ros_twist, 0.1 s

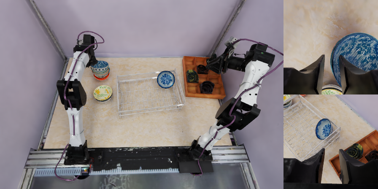R 383 -364 338, 59 74 -32, 78 -63 -2, 30. L 555 315 147, 52 34 -78, 49 -87 -5, 25. Camera -137 7 924, 51 -3 -86, -3 -100 2

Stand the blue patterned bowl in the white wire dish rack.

right_twist: {linear: {x: 0.000, y: 0.000, z: 0.000}, angular: {x: 0.00, y: 0.00, z: 0.00}}
right_gripper: {position: 0.030}
left_twist: {linear: {x: 0.000, y: 0.000, z: 0.000}, angular: {x: 0.00, y: 0.00, z: 0.00}}
left_gripper: {position: 0.025}
